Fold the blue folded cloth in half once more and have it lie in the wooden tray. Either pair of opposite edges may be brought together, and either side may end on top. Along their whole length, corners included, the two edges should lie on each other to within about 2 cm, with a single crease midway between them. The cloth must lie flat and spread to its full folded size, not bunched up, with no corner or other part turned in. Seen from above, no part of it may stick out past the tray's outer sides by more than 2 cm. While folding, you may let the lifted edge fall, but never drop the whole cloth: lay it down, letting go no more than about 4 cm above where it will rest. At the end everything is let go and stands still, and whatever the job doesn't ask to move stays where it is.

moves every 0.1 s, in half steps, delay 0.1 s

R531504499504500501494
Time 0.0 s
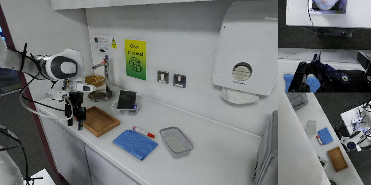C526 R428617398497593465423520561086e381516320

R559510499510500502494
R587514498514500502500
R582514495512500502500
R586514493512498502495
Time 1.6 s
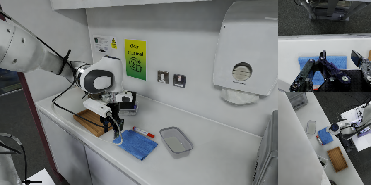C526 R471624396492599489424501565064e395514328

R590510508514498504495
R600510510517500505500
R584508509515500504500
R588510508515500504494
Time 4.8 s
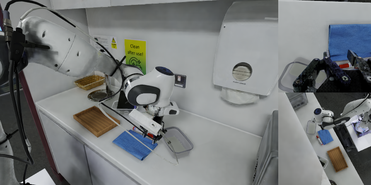C526 R511630396486598511424482563048e421519344

R500558510
R504566511501498496500
R505562509
R503556507
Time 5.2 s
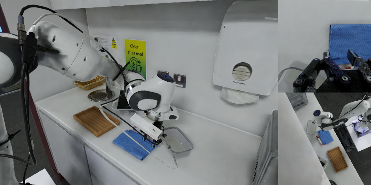C526 R511638397484598510424481563048e424520346

R503546505
R501538504
R502530502
R500526502
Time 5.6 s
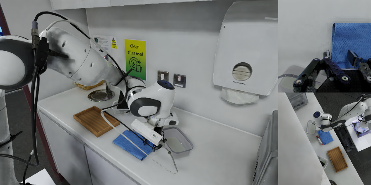C526 R511645398484598510424481562048e427522348

R500524502
R500524502
R500526502
R500522500
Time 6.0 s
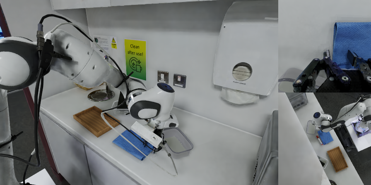C526 R511647398484598510424481562048e428523349

R498516500501498496460
R498510500501500494460
R498508500501500496460
R500500500500500500464
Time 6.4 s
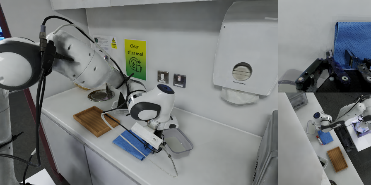C526 R512648398484598510424481562026e428523350

R500500500500500500473
R498500500500500500482
R498502500500500500491
R498502500500500500491
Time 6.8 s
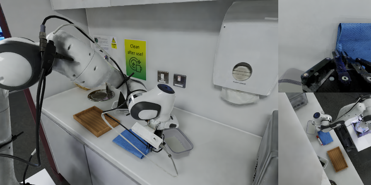C526 R512648398484598510424481562008e428523350

R498502500500500500491
hold
R491476505
R484450510
R468418523
R454394533
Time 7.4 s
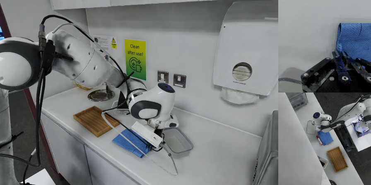C526 R511645400483598511423480561008e426522349

R436376545
R423370549
R415376549495504495491
R411384549493504495491
